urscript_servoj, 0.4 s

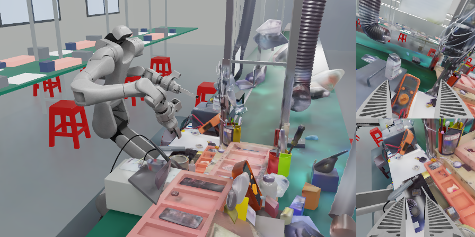R joints -64 -76 -6 -117 39 -50 68, 395 -197 177, 3 64 -77, 90 -35 -25, 46. L joints 141 -18 -11 -168 -18 31 -10, 358 275 242, 94 3 -35, 15 -94 31, 119. Camera 964 -1731 859, -32 88 -34, 94 34 0
servoj([-1.1241, -1.3262, -0.0972, -2.0495, 0.6784, -0.8690, 1.1927]) # right
rq_move(158) # right
servoj([2.4543, -0.3223, -0.1837, -2.9361, -0.3098, 0.5386, -0.1800]) # left
rq_move(3) # left

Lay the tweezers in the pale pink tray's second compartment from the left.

servoj([-0.1584, -1.1270, -1.2024, -1.6494, 0.4510, -0.4077, 1.3653]) # right
rq_move(196) # right
